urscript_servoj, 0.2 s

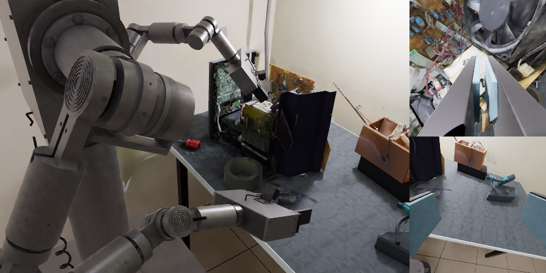R joints 59 -86 72 118 -47 -26 -152, 310 -406 212, 93 0 -38, 10 -96 26, 82. L joints -134 -110 151 -61 -12 65 -29, 570 -6 235, 49 -37 -79, -60 -80 0, 4. Camera -144 -791 768, 45 71 -55, 84 -53 0
servoj([1.0213, -1.5039, 1.2510, 2.0672, -0.8176, -0.4597, -2.6562]) # right
rq_move(0) # right
servoj([-2.3456, -1.9269, 2.6283, -1.0586, -0.2129, 1.1423, -0.5027]) # left
rq_move(241) # left

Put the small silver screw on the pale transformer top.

servoj([-2.3439, -1.9365, 2.6276, -1.0009, -0.2117, 1.0920, -0.4901]) # left
rq_move(250) # left
